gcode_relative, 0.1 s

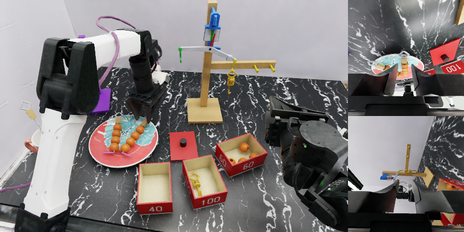R 327 -154 198, 99 -12 -1, -3 -9 -100, 42. L 404 205 57, 0 -7 -100, -29 -95 7, 41. Camera -106 12 552, 72 13 -68, 16 -99 -2

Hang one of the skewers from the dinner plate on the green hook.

T1 G91 G1 X0.0 Y0.0 Z0.0 A0.0 B0.0 C0.0 S42.0
T2 G91 G1 X-0.2 Y0.3 Z-1.5 A0.0 B0.0 C0.0 S41.6
